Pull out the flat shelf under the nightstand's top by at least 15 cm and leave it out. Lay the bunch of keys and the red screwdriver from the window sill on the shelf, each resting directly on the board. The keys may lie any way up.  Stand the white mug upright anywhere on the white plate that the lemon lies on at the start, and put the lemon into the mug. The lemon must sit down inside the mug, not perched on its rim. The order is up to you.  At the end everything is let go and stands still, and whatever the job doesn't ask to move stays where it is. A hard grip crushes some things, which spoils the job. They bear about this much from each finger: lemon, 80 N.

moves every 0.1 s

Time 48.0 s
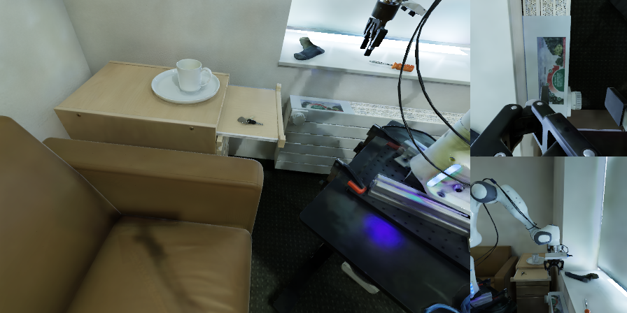C546 R637580477498600501486501401062e645445381

R570508535499497502500
R571509536499496502500
R573510536499496501500
R574511537499496501500
R573511537499496501500
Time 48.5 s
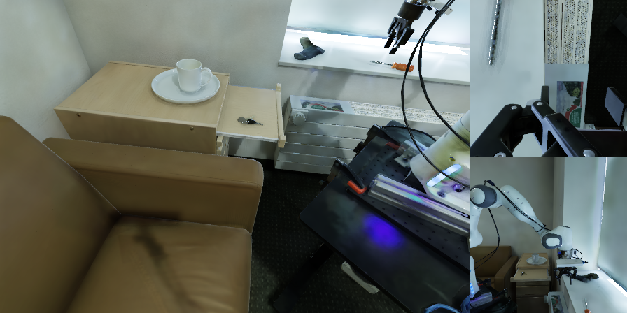C546 R667581488500600501486501401062e654453387

R572511538499496501500
R564511536499496501500
R556510534499496501500
R542510529499496502500
R531509525499496502500
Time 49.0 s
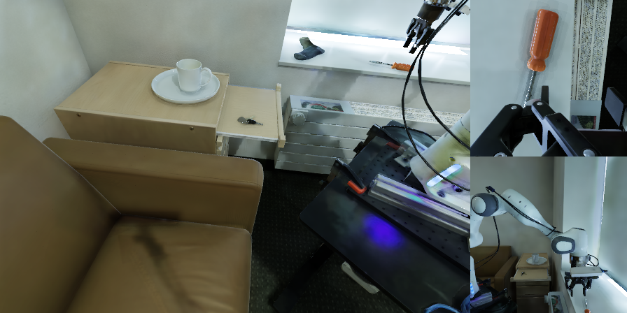C546 R692583497502600500487500401062e663463393

R516508518499496502500
R505506513500496502500
R498505509500496502500
R495504507500496502500
R495503505500496502500
